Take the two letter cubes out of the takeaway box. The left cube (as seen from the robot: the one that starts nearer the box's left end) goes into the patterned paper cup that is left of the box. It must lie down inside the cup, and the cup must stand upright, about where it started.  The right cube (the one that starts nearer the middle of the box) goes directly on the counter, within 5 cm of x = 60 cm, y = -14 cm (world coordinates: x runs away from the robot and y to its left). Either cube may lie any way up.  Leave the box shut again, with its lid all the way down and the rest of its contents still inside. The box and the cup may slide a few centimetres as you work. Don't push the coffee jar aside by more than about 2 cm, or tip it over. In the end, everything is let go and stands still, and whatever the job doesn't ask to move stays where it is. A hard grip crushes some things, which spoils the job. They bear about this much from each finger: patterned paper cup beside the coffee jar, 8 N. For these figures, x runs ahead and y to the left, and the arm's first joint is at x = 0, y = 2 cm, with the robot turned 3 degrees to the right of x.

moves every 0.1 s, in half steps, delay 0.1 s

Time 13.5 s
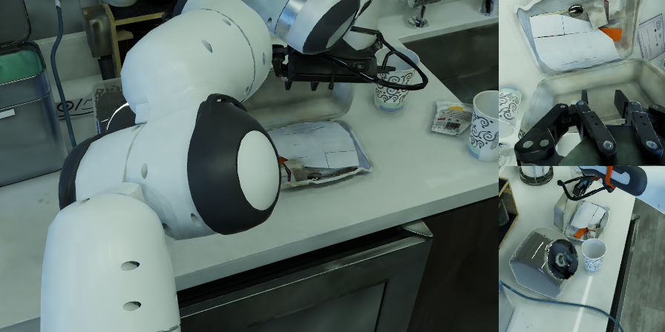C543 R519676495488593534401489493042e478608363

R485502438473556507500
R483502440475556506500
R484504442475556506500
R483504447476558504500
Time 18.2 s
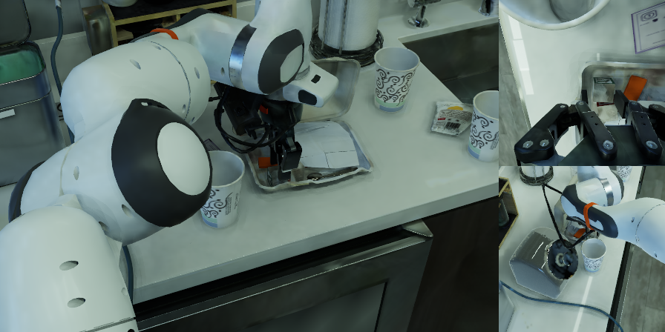C543 R511705472502600496471505596042e464614366

R495524512508502506500
R495520512507502504500
R495518512509502504500
R493514512509502504500
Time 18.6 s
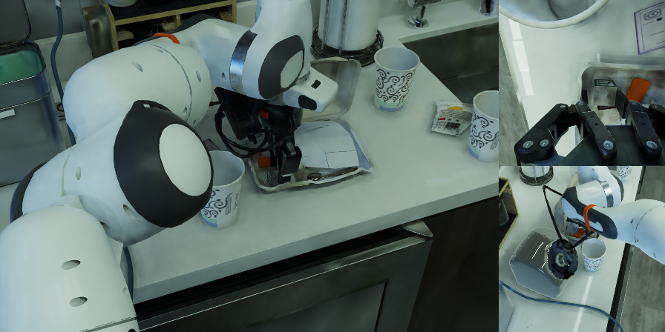C543 R511708472502600496471505596042e464615367

R493514512509502504500
R493516512509502504500
R493514512509502504500
R493516512509502504500
R494514508507500504500
R497506503
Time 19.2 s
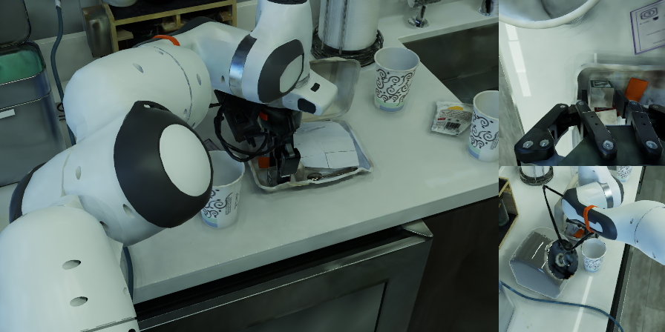C543 R510709473501600498472502596042e464615367

hold
R500496498
R500494498
R500494498
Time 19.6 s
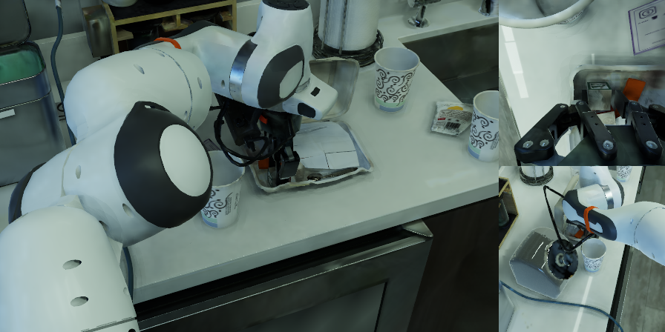C543 R510710474500600500472500596042e464615367

R500492498
R500492498
R500494498
R500494498
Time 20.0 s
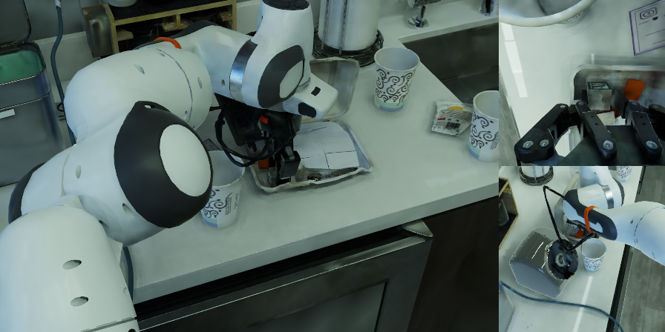C543 R510710474500600500471500596042e464615367

R500496498
hold
hold
hold
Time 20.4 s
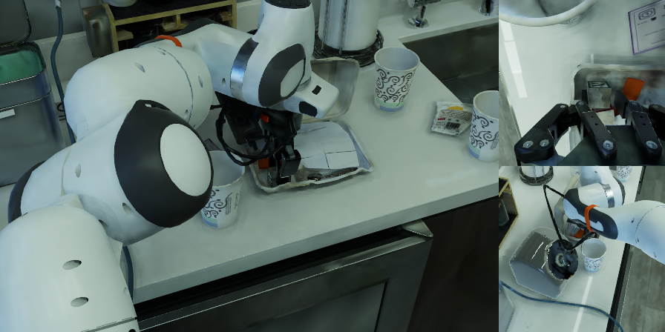C543 R510709474500600500471500596042e464614366

hold
R498502499498500500460
R498500499498500500460
R498500499498500500460
R498500499498500500471
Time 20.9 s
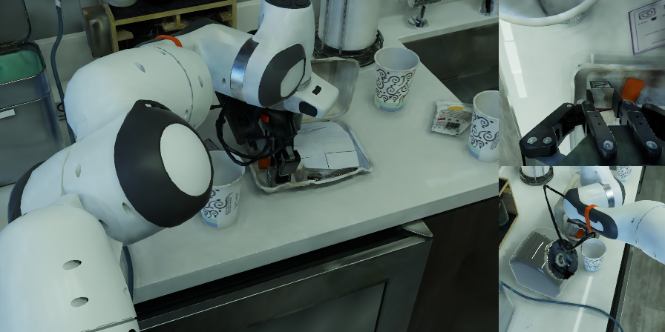C543 R510709474500600500471500596029e464614366

R498500499498500500471
R498500499498500500471
hold
hold
hold
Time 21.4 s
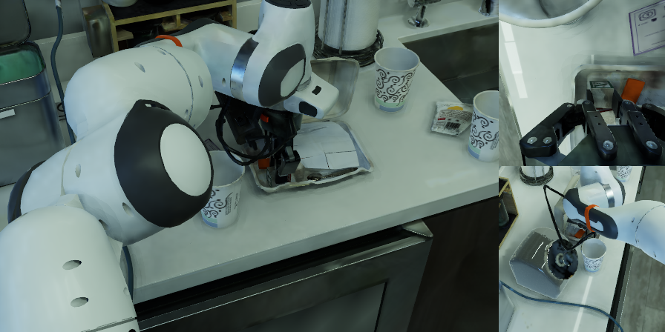C543 R510709474500600500471500596029e464614366

hold
R500488502
R500476502
R502438501
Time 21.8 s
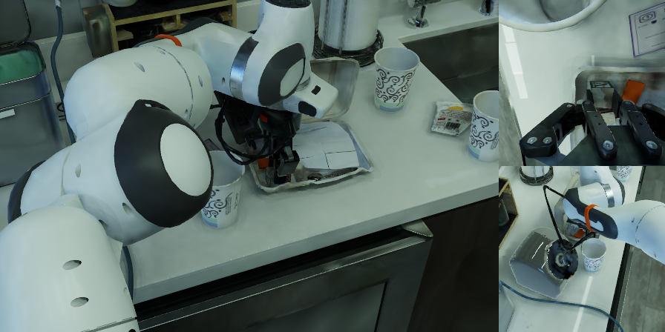C543 R509709473499600499471500596029e464614366

R502404501
R503368497
R501348494
R477354473499506496490
